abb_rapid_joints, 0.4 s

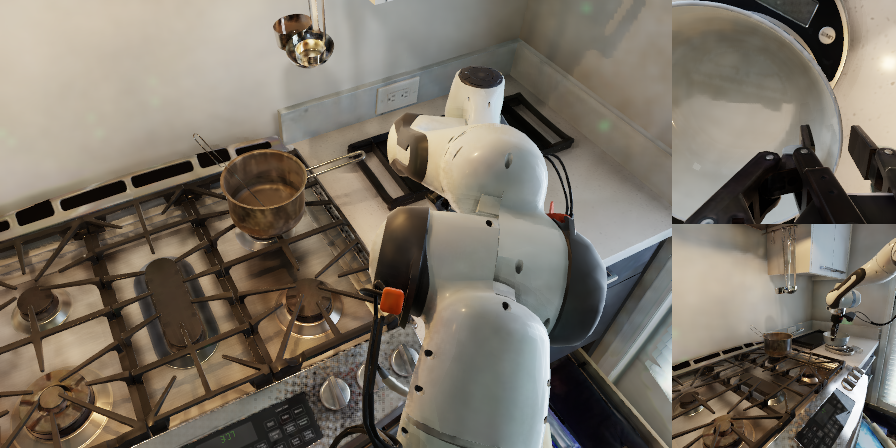R joints -18 50 7 -75 -5 133 -47, 760 -179 102, 13 -3 -99, -58 81 -10, 34. Camera -48 67 955, 67 -1 -74, -2 -100 0
MoveAbsJ [-17.9,49.7,6.6,-74.7,-5.4,132.9,-47.1], vmax, fine, tool0;
g_MoveTo 33.5;

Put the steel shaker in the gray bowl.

MoveAbsJ [-23.1,37.5,6.9,-87.7,-0.9,136.4,-42.4], vmax, fine, tool0;
g_MoveTo 33.7;
